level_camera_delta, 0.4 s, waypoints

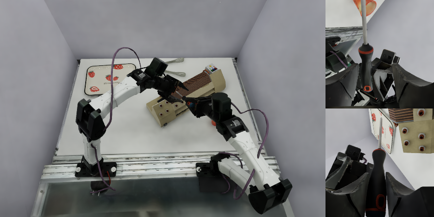R 143 704 449, -39 50 77, 2 84 -54, 26. L 114 696 482, 75 65 13, 42 -62 67, 50. Camera 958, 2 86 50, 100 -3 0

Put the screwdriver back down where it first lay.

R499499500501499500474 L507519496499501503500
